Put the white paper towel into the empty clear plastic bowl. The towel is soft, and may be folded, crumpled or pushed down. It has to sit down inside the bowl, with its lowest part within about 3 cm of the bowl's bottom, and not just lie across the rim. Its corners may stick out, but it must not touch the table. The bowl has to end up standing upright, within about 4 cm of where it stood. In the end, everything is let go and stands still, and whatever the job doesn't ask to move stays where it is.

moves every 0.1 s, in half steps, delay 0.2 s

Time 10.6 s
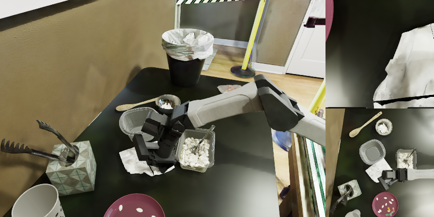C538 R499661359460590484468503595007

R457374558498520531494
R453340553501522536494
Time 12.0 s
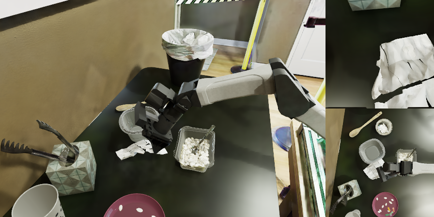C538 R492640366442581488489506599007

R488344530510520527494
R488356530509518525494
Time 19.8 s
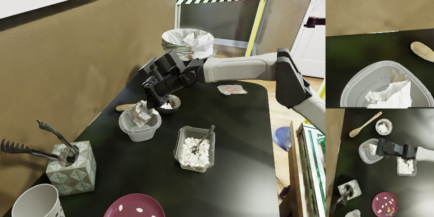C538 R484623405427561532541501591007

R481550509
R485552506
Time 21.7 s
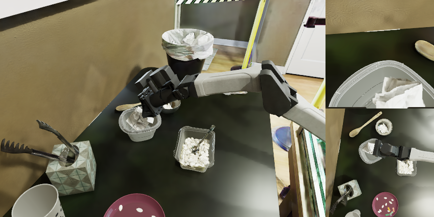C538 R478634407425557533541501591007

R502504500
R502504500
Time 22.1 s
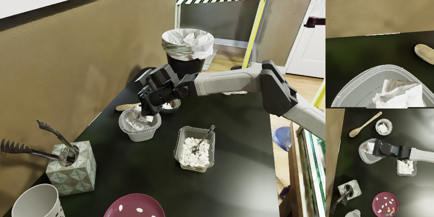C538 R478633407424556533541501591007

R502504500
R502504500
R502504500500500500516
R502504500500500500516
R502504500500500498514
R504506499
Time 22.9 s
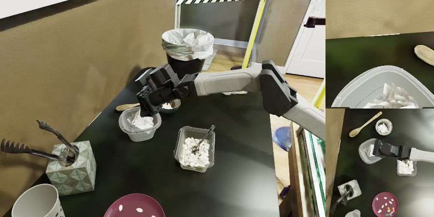C538 R478633407424556533541501591021

R504506497
R508490497
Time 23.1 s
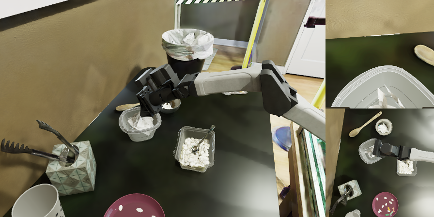C538 R478633407424556533541501591021

R512476496
R521452493
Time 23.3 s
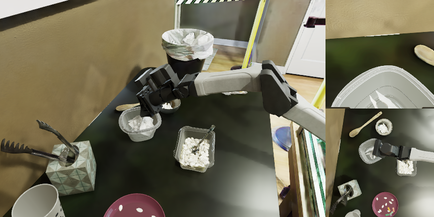C538 R478633407424556533541501591021

R527426488
R540396482500500502540
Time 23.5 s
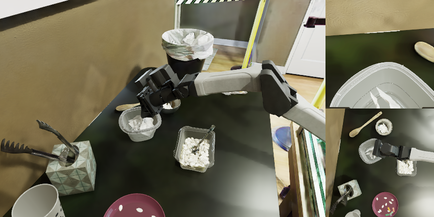C538 R479635407426559532541501591021

R546360480503500506540
R549352477503500508539
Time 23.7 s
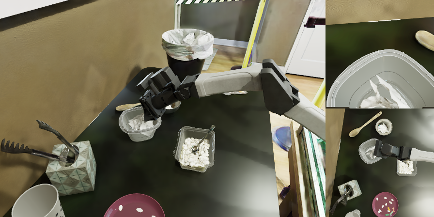C538 R484637405429563531541501591035

R549368477503500508517
R548398479
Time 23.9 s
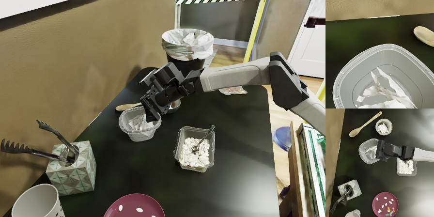C538 R488628403429564531541501591071

R544428480500500502500
R530448486
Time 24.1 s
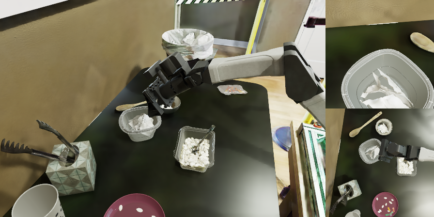C538 R491621401429563531541501591074

R525448489
R525442489503500504500
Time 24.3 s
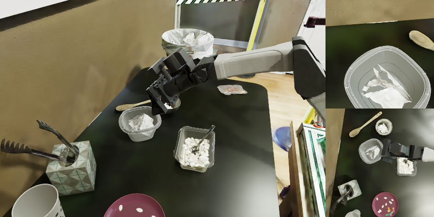C538 R494620400430565530541501591074

R523434489
R519428491503500508500
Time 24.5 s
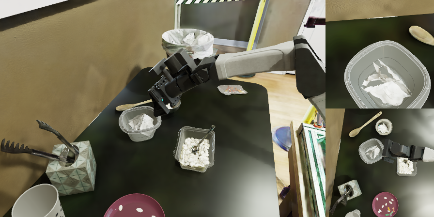C538 R496621399431567530541501591074

R519430491503500508500
R519436491503500506500
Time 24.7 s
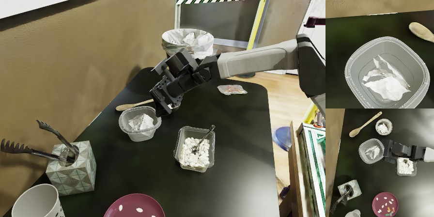C538 R497620399432567529541501591074

R519442491503500506500
R517444492503500508500
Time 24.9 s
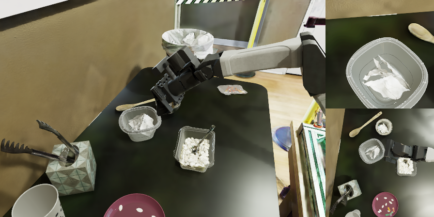C538 R499618398432567529541501591074

R513446494503500508500
R508446497503500508500
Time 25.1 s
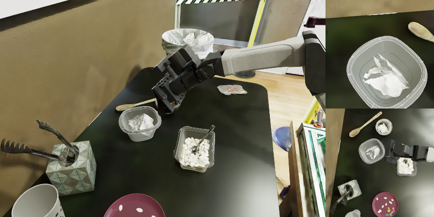C538 R500618398432568529541501591074

R506446497503500508500
R504446497503500510500
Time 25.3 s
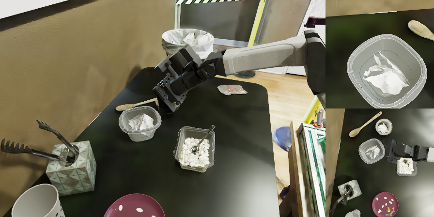C538 R500618397433568529541501591074

R502444498505500509500
R502444498505500509500
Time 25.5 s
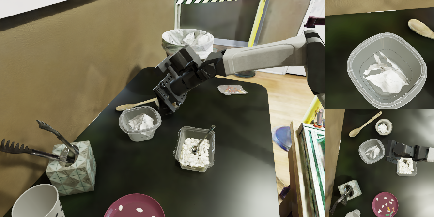C538 R500618397433568529541501591074

R502448500505500509500
R502466502503500506500
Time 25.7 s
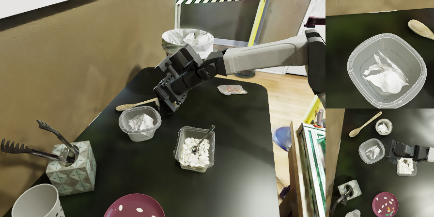C538 R501615397432567529541501591074

R502490502
R500510500
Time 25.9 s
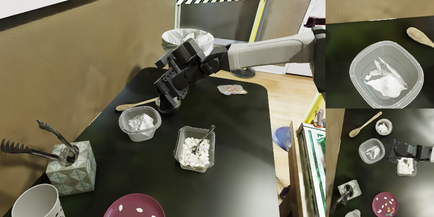C538 R501610397430564530541501591074

R500514498
R500514500
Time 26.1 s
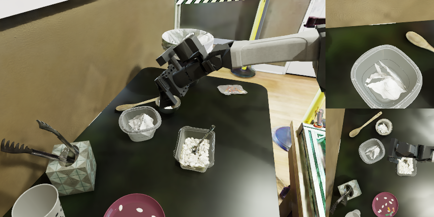C538 R501609397429564530541501591074

R502514500
R500514500
R500514500
R500512500
R500512500
R500512500
R500512500
R500512500
R500512500
R500510500
R500506500
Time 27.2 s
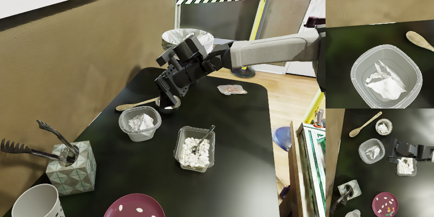C538 R501610397430564530541501591074

hold
hold
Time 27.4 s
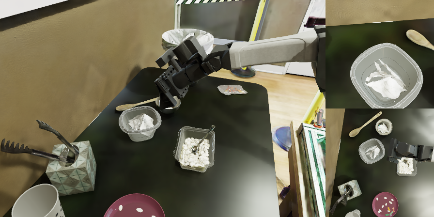C538 R501611397430565530541501591074

hold
hold
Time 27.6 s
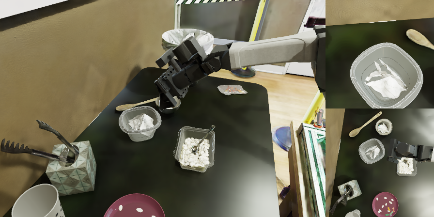C538 R501611397430565530541501591074

hold
hold
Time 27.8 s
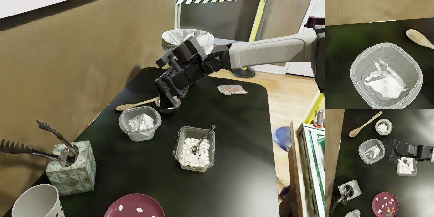C538 R501611397430565530541501591074

done
